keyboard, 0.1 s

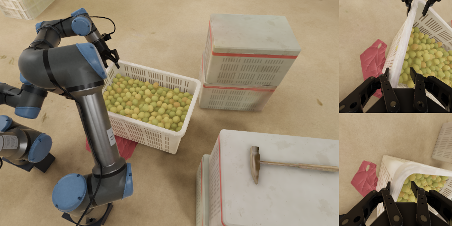R -312 793 860, 39 88 -26, 92 -40 0, 56. L -390 787 649, 38 85 36, 91 -41 0, 56. Camera 1073, 0 82 57, 100 0 0

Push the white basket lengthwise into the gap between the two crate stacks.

L> d1 f1 s1
